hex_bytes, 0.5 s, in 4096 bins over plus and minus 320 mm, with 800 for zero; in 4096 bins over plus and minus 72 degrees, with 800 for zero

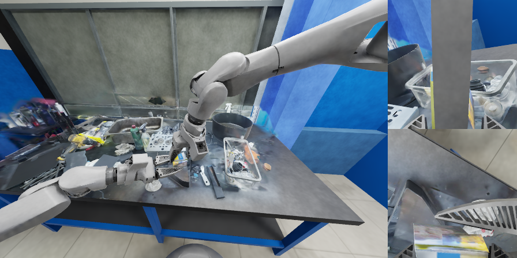R -61 365 358, -29 93 22, -88 -17 -45, 66. L -68 403 366, 84 26 47, 38 32 -87, 50. Base. Camera 665, 1 50 86, 100 -2 0

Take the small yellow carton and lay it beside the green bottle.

80880C7FA8008048027B6800800800800800800AFA800800800
